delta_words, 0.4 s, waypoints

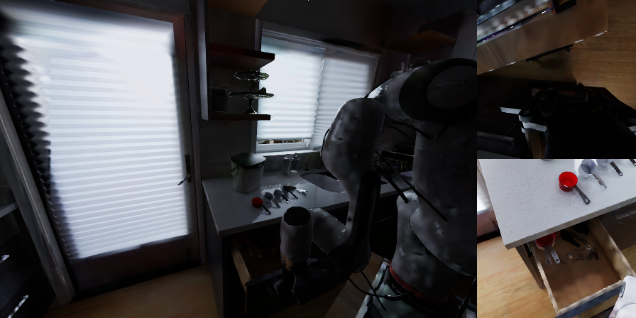R 199 605 402, 10 99 8, -94 12 -33, 55. Camera 525, 0 27 96, 100 -1 0

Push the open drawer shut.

R left 30 down 6 away 77 tipleft 1 close 1
